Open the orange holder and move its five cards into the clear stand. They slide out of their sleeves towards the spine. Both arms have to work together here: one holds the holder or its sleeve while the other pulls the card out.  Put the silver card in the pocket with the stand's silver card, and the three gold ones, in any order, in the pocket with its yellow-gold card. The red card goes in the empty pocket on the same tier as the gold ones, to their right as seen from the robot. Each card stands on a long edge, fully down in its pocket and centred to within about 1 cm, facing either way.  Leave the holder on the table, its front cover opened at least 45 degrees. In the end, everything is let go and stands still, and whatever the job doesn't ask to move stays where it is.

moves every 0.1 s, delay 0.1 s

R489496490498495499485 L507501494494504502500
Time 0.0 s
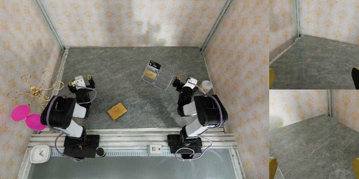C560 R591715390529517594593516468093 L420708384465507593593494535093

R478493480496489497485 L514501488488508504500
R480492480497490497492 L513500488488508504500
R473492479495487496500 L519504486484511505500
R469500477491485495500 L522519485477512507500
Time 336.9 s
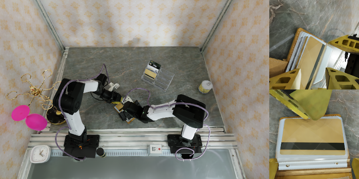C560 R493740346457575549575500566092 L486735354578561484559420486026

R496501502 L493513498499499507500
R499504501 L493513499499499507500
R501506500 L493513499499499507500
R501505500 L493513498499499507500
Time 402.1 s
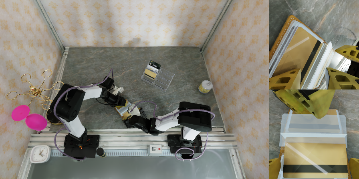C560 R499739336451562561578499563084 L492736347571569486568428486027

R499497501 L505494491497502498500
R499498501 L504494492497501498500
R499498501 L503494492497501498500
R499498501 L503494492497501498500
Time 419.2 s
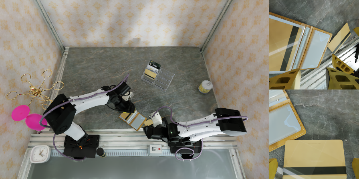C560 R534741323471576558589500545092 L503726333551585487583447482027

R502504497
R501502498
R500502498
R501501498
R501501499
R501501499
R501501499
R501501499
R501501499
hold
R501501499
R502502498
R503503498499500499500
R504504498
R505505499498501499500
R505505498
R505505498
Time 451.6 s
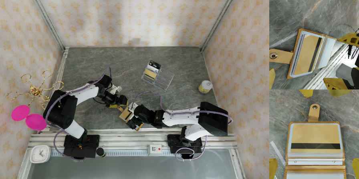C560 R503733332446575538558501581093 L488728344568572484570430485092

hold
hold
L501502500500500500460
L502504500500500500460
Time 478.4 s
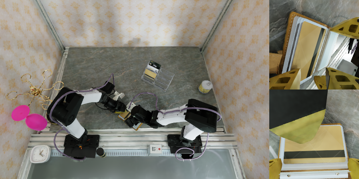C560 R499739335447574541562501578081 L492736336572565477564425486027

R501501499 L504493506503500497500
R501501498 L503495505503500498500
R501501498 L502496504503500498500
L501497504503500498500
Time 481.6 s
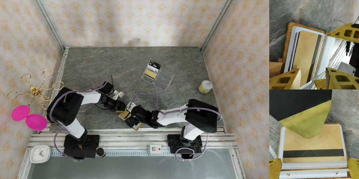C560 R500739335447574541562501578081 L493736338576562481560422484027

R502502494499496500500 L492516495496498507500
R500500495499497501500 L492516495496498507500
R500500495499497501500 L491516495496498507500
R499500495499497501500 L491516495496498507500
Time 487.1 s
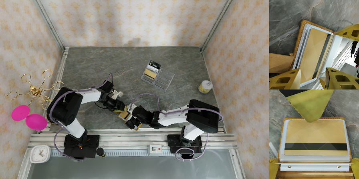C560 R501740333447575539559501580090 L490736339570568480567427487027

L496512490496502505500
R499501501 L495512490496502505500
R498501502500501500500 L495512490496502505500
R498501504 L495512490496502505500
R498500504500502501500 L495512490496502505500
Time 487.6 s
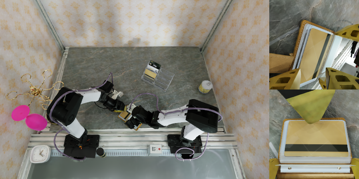C560 R500740334447575539559501580090 L490736339570568480567427487027

R498500504 L495512490496502506500
R498500505 L495512490496503506500
R498500505 L495512490496502505500
R498499505 L495512490496502506500
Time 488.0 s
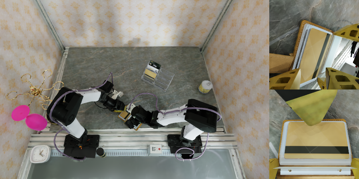C560 R500740334447576539559501580090 L490736339570568480567427487027

R498499504 L495512490496502506500
R498499504 L495512490496502506500
R498499504 L495512490496502505500
R498499505 L495512490496502505500
R499499504 L495512490496502506500
R498499504 L495512490496502506500
R498499504 L495512490496503505500
R498499504 L495512490496502505500
R498498504 L495512490496502506500
R499499504 L495512490496502506500
R499499504 L495512490496502506500
R498498504501502502490 L495512490496502506500
R499499504501502502490 L495512490496502506500
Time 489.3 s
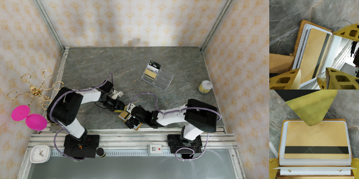C560 R500740334447576539559500580088 L490736339570568480567427487027

R498499504500502502494 L495512490496502506500
R498499503 L495512490496502506500
R498499503 L495512490496502506500
R498499503 L495512490496502506500
R498499503501502502507 L495512490496502506500
R498498503 L495512490496502506500
R498499503 L495512490496502506500
R498499503 L495512490496502506500
R498498503 L495512490496502506500
R498498503 L495512490496502506500
R498498503 L495512490496502506500
R498498503 L495512490496502506500
R498499503 L495512490496502506500
R498498503 L495512490496502506500
R498498503 L495512490496502506500
R498499503 L495512490496502506500
R498498503 L495512490496502506500
R499497502 L495512490496502506500
R501497501 L495512490496502506500
R502496499 L495512490496502506500
R504495498500501502500 L495512490496502506500
R506495497 L495512490496502506500
R508494496 L495512490496502506500
R509495494 L495512490496502506500
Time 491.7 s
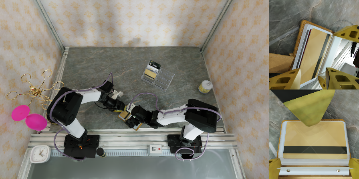C560 R500740334447576539560500580083 L490736339570568480567427487027

R511495493 L495512490496502506500
R510496494 L495512490496502506500
R510498495 L495512491496502506500
R510500496 L495512490496502506500
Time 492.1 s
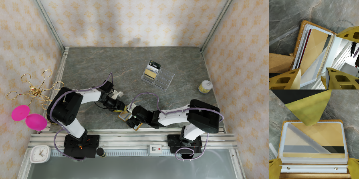C560 R500739334446575539560501580081 L490736339571568480567427487027

R500500500500500500500 L495512490496502506500
R500500500 L495512490496502506500
L495512490496502506500
R499499498 L495512490496502506500
R499497498 L495512490496502506500
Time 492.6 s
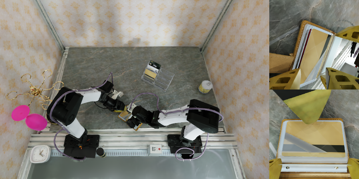C560 R501740334447575539560501580081 L490736339571568480567427487027

R499498498 L495512491496502506500
R499499497500501500514 L495512490496502506500
R499501496500502499509 L495512490496502506500
R499502497500503499500 L495512490496502506500
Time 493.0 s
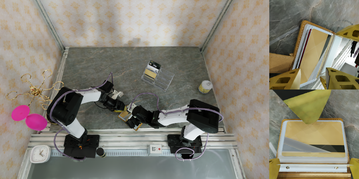C560 R501740334447575539560501580088 L490736339571568480567427487027

R500503497500504498500 L495512490496502506500
R502503498500504498500 L495512490496502506500
R503503499501503498500 L495512490496502506500
R503502500501503499500 L495512490496502506500
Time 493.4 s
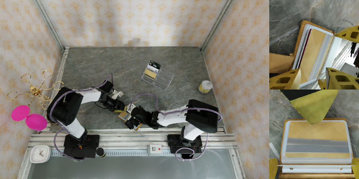C560 R500740333447576539561501580091 L490736339571568480567427487027

R503502500501503499500 L495512490496502506500
R502502501 L495512490496502506500
R500502502 L495512491496502506500
R499501504 L495512490496502506500
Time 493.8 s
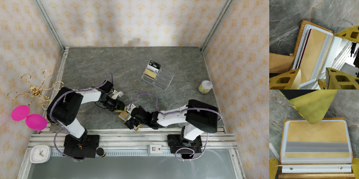C560 R500740333448576540561501579091 L490736339571568480567427487027

R497501505 L495512490496502506500
R498501504 L495512490496502506500
R499501504 L495512490496502506500
R499500503 L495512490496502506500
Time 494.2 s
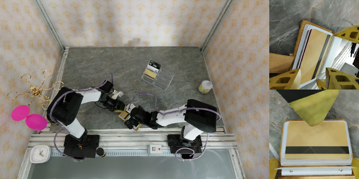C560 R499740333449576540562500579091 L490736339571568480567427487027

R499500503 L495512490496502506500
R499500503 L495512490496502506500
R499500503 L495512490496502506500
R499500503 L495512490496502506500
R499500502 L495512490496502506500
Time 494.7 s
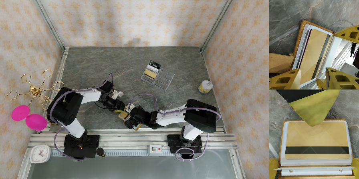C560 R499740333449576540562500579091 L490736339571568480567427487027

R499500503 L495512490496502506500
R499500502 L495512490496502506500
R499500502 L495512490496502506500
R499500502 L495512490496502506500
R499500502 L495512490496502506500
R499500503 L495512490496502506500
R499500504 L495512490496502506500
R500500505 L495512490496502506500
R499500504 L495512491496502506500
R499500504 L495512490496502506500
R499500504 L495512490496502506500
R499500504 L495512490496502506500
R499500504 L495512490496502506500
R499500504 L495512490496502506500
R499500504 L495512490496502506500
R499500504 L495512490496502506500
R499500504 L495512491496502506500
R499500504 L495512490496502506500
R499500504 L495512490496502506500
R499500504 L495512490496502506500
R499500504 L495512490496502506500
R499500504 L495512490496502506500
R500499501 L495512490496502506500
R501497497500500501500 L495512490496502506500
R502497497 L495512490496502506500
R504496497 L495512490496502506500
R506496499 L497504498499501503500
R507496500500500500500 L499497504502499500500
R507496500 L499496505
R508496500 L500492505504500499500
R508496500 L501487506506500498500
R508496500 L501486505507500498500
R508497499 L501486505507501498500
R507498498 L502487499504502497500
R507498497 L503488494503503496500
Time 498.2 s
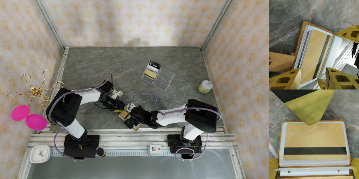C560 R499740334449576541562500578091 L490736340570569482568428486027

R507499497 L503488493502503496500
R507503497 L504488492502504496500
R505505497 L505488491502504496500
R503504498 L505489489501505496500
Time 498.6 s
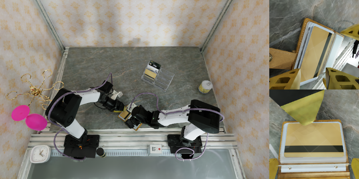C560 R501739334448575540562501578091 L489736339570570482568428486027

L505490488500505495500
L506490487500505495500
L506490486499505496500
L506490486499505496500
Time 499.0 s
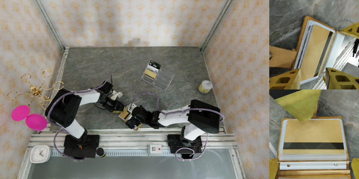C560 R501739333449576540561500579091 L489737338570569482568428485027

L506490487499505496500
L505490488499504496500
L505490488499504496500
L505490488499504496500
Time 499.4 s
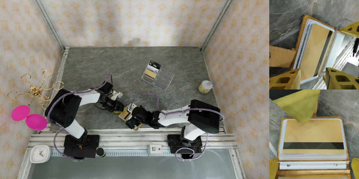C560 R501739333449576540561500579091 L489737337570569482568428485027

L505490491499504496500
L504490497500502496500
L503493500501501497500
L502495502
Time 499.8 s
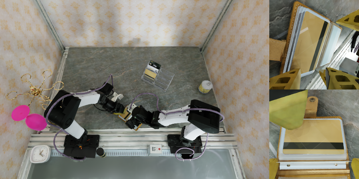C560 R501739333449576540561500579091 L490735334571567478565426484027

L502497503
L501499503
L501499503
L501499503
L501499503
L501499503
L501499503
L501499503
L501500502
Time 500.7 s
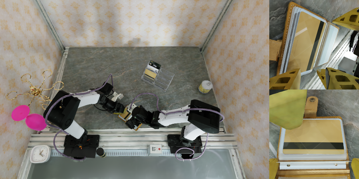C560 R501739333449576540561500579091 L490734334571567478565425484027

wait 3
L500503502
L500505502
L500507502
L500509502
L500512502
R499500500 L499514502
R499501499 L497515501499500502500
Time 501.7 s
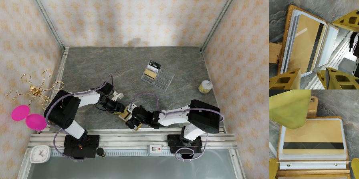C560 R501739333449576540561500579091 L491735335571567478564425483027

R499502499 L495516499499500503500
R499502499 L495515498499500503500
R499504499501500500500 L494515498499499504500
R498505499 L493516498499499505500
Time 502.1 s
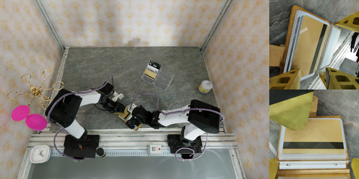C560 R502739333449576540561500579091 L491736335571567478565426484027

R497505499 L493515498499499505500
R497504499 L493515497499499504500
R497502499 L494514497499499504500
R498501499 L494514497499499504500
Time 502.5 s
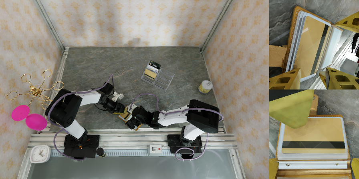C560 R501740333449576540561500579091 L491736335571567478565426483027

R498502499 L494514497499499504500
R498502499 L494513497498499503500
R499502500 L494512497498499503500
L495512496498499503500
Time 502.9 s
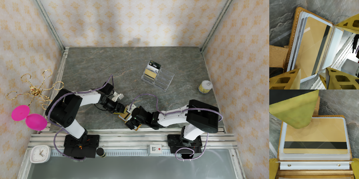C560 R501740333448576540561500579091 L490737335571568479565426483027

L495511496498500504500
L494511496498500504500
L493511496498499504500
L493511496498499504500
L494511496498500504500
L494512495498500505500
L494511496498500505500
L493511496498499505500
L493511497498499505500
R499500502 L493511496498499505500
R498500503 L493511496498499505500
R497500504 L493512496498499505500
R496500505 L493511496498499505500
R495500505 L493511496498499505500
R494500506 L493511496498499505500
R494500506 L493511496498499505500
R494499506 L493512496498499505500
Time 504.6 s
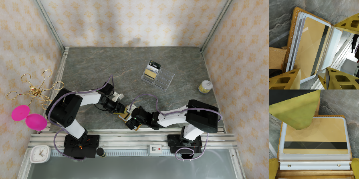C560 R501741333448576540561499579090 L491737335571567479565426483027

R494499505 L493512496498499505500
R494499504 L493512496498499505500
R494499504 L493511496498499505500
R494499504 L493511497498499505500
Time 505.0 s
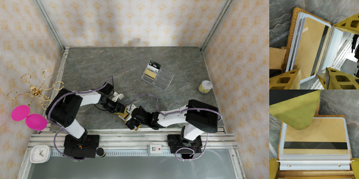C560 R501741333448576540561499579090 L491737335571567479565426483027

R494499505 L493511496498499505500
R494499505 L493511496498499505500
R494499504 L493511496498499505500
R494499504 L493512496498499505500
R494499504 L493511496498499505500
R494499505 L493511496498499505500
R494499504 L493511497498499505500
R494499504 L493512497498499505500
R494499504 L493511496498499505500
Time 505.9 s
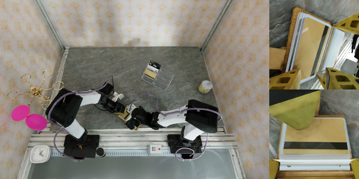C560 R501741333448576540561499579090 L491737335571567479565426483027

R495499505 L493511496498499505500
R495499505 L493512496498499505500
R495499504 L493512496498499505500
R495497503 L493511496498499505500
R497495502 L493511496498499505500
R497494502 L493511496498499505500
R498494503 L493512496498499505500
R498494504 L493511497498499505500
R497494504 L493512496498499505500
R496495505 L493512496498499505500
R495495506 L493511496498499505500
R495495506 L493511497498499505500
R494495504 L493512496498499505500
R494495504 L493512496498499505500
R494495504 L493511496498499505500
R494495504 L493511496498499505500
R494495504 L493511496498499505500
R494495504 L493512496498499505500
R494495505 L493512496498499505500
R494495504 L493511496498499505500
R494495504 L493511496498499505500
R494495504 L493512496498499505500
R494495505 L493512496498499505500
R494495504 L493511497498499505500
R497494502 L493512496498499505500
R499493500 L493512496498499505500
R499491500 L493512496498499505500
R500489501 L493512496498499505500
R499489502 L493512496498499505500
R499488502 L493512496498499505500
R499490502 L493512496498499505500
R498491503 L493512496498499505500
R498494502 L493512496498499505500
R498497502 L492512497498499505500
R499497503 L493512497498499505500
R499498502 L493512496498499505500
R498498502 L493512496498499505500
R498498503 L493512496498499505500
R497498504 L493512496498499505500
R496498505 L493512496498499505500
R495499506 L493512496498499505500
R495498506 L493512496498499505500
R494498505 L493512496498499505500
R494498504 L493512496498499505500
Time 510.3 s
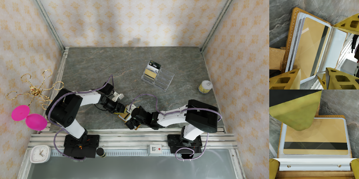C560 R501741333448576540561499579090 L491737335571567479564426483027

R494498504 L493512496498499505500
R494498504 L493512496498499505500
R494498504 L492512496498499505500
R494498504 L492512496498499505500
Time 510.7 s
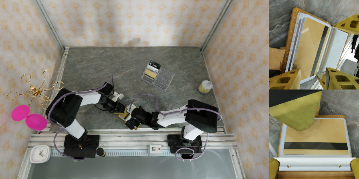C560 R501741333448576540561499579090 L491737335571567479564426482027

R494498504 L493512496498499505500
R494498504 L493512495497499505500
R494498504 L493512495497499505500
R495498504 L493512496498499505500
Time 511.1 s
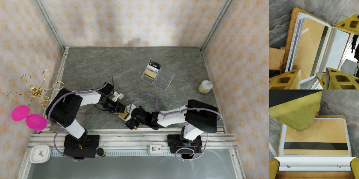C560 R501741333448576540561499579090 L491737335571567479564425482027

R495498504 L493512495497499505500
R495498504 L493512496497499505500
R494498504 L493512496497499505500
R495498504 L493512495498499505500
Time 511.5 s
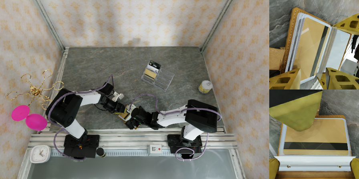C560 R500741333448576540561499579090 L491737335571567479564425482027

R498496500 L493512495497499505500
R501494496500499501500 L493512495497499505500
R502491497 L493512496497499505500
R504489498 L493512495497499505500
R504487498499500501500 L493512495497499505500
R505486497 L493512495497499505500
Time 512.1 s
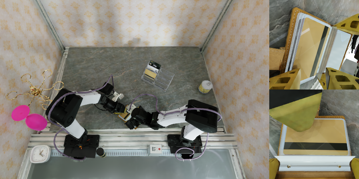C560 R500740333448575541561499579090 L491737335572567479564425482027

R505489497 L493512495497499505500
R504492498 L493512495497499505500
R503496499 L493512495497499505500
R502497500 L493512495497499505500
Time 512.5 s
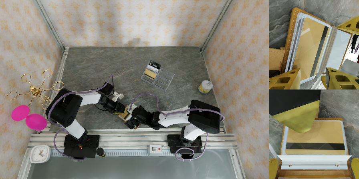C560 R501738333448575541561500579090 L491737335572567479564425482027

R500499501 L492512496497499505500
R499502502 L493512495497499505500
R499503503 L493512495497499505500
R498501503 L493512495497500505500
R497497502 L493512495497499505500
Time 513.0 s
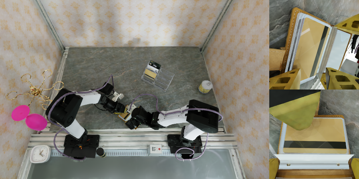C560 R501740333449576541561499579090 L491737335572567479564425482027

R497495501 L493512495498499505500
R497495501 L493512495498500505500
R498496501 L492512496498499505500
R498496501 L492512496498499505500
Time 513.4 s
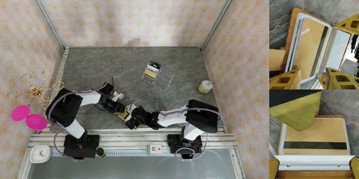C560 R501740333449576541561499579090 L491737335572566479564425483027

R497496500 L493512495498499505500
R497496499 L493512495498500505500
R497496499 L493512495498499505500
R497496500 L492512496498499505500
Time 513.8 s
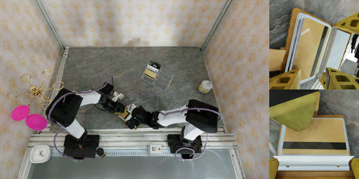C560 R501740333448576540561500579090 L491737335572566479564425483027

R498496501 L492512495498499505500
R498496500 L492512495498499505500
R498496501 L493512495498500505500
R498496501 L493512495498499505500
R498496501 L493512495498499505500
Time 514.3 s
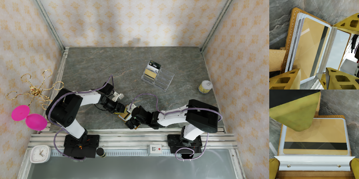C560 R500740333448576539561501579090 L491737335572566479564425483027

L492512495498499505500
L492512496498499505500
R502502499 L492512496498499505500
R502502499 L493512495497499505500
